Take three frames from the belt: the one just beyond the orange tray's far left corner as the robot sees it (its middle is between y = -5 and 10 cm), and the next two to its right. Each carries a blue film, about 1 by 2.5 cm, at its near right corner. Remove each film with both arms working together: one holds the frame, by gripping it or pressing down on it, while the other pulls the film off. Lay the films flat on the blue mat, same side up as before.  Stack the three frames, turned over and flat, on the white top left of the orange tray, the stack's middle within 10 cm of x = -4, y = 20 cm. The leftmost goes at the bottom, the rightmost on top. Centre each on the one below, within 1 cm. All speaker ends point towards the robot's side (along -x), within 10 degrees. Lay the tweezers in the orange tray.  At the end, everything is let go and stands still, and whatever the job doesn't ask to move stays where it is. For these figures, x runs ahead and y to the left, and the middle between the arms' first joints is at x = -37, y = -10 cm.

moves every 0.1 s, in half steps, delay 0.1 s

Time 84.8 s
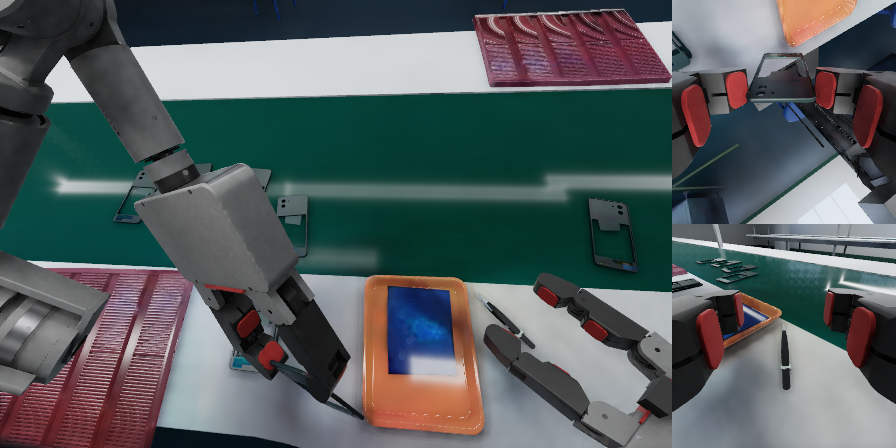C560 R563634281441525576579500561106e682584158 L477614257528579446582451471056e409556269

R500508502 L487510491509476555500
L487512493508478551500
L492512495505484538500
L496510496504490528500
L498504498503494514500
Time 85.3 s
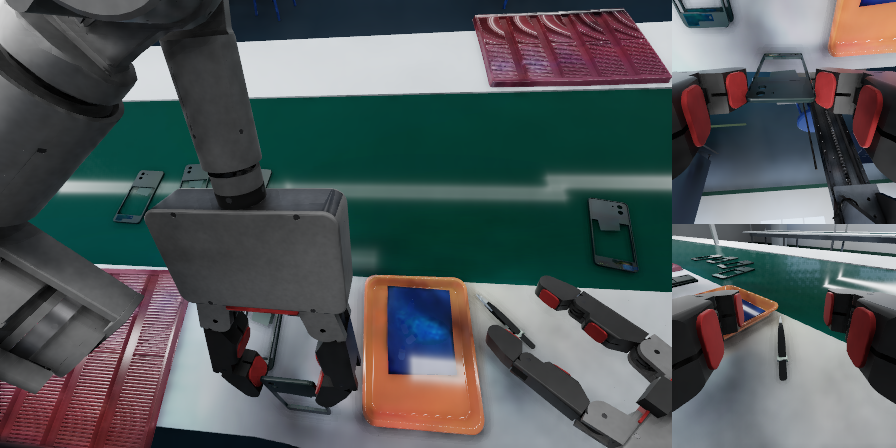C560 R564636281441526577579501561106e682584157 L474617254498588453599496487056e424547273

hold
hold
hold
hold
R496504500500500502495 L501506506
R494510502502498504495 L501512510
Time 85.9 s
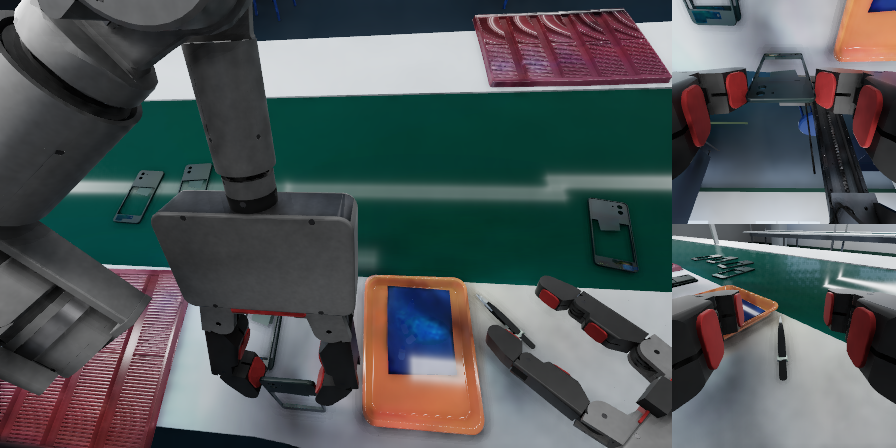C560 R564636281441526577579501561099e682584158 L474617254496589454599498487056e426546273

R492516505504496504489 L502512522502500500500
R491518507506494503489 L503512534504500500500
R490526505504496504489 L504510546508500499500
R494530502504498502489 L505510554510500499500e518496498
R496528500502498500496 L505512556510500499500e520498498
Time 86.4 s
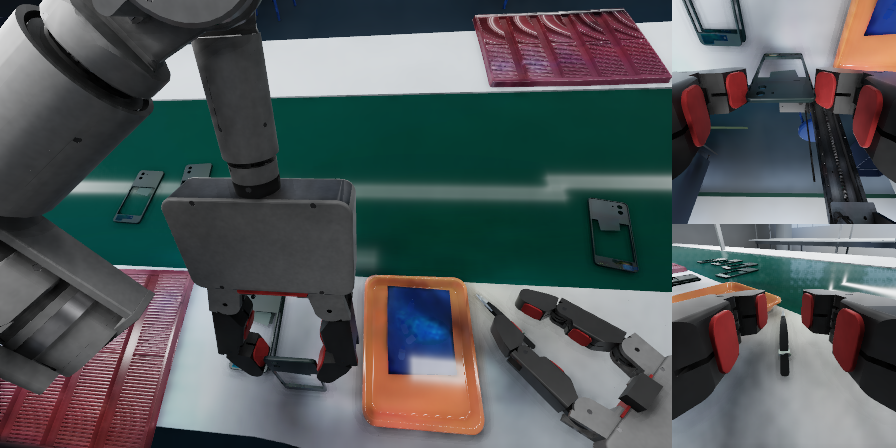C560 R562643282438521575578502563079e683585166 L475620264497591459599498488056e428545273

R498526500502498500489e496506518 L505514556510500499500
R500518502500500500490 L503516556510500499500
R500512502500500500489 L505520556510500499505
R500506500500500500495 L504522552508500499500
R500502500500500500489 L504524546508500499500
